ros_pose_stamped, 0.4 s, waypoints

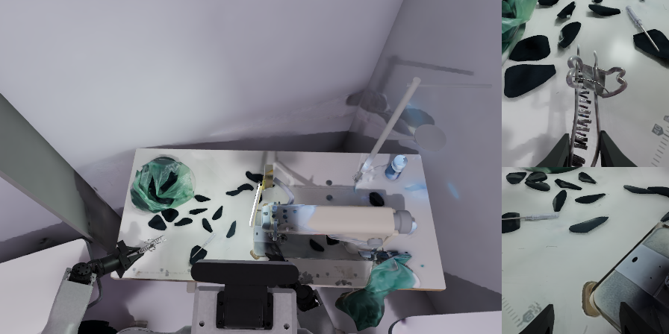R 325 -40 59, 65 64 -41, 69 -72 -5, 49. L 343 395 63, 50 -66 -56, -81 -59 -2, 23. Camera 26 -19 1409, 44 2 -90, 3 -100 -1
right_pose: {position: {x: 0.3252, y: -0.0401, z: 0.0588}, orientation: {x: -0.784, y: -0.300, z: -0.497, w: 0.220}}
right_gripper: {position: 0.0485}
left_pose: {position: {x: 0.3426, y: 0.3954, z: 0.0634}, orientation: {x: 0.785, y: -0.401, z: 0.423, w: 0.207}}
left_gripper: {position: 0.0230}

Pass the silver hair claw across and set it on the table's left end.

right_pose: {position: {x: 0.3218, y: -0.0854, z: 0.0428}, orientation: {x: -0.811, y: -0.236, z: -0.504, w: 0.180}}
right_gripper: {position: 0.0486}
left_pose: {position: {x: 0.3135, y: 0.4427, z: 0.0509}, orientation: {x: 0.833, y: -0.290, z: 0.445, w: 0.155}}
left_gripper: {position: 0.0000}
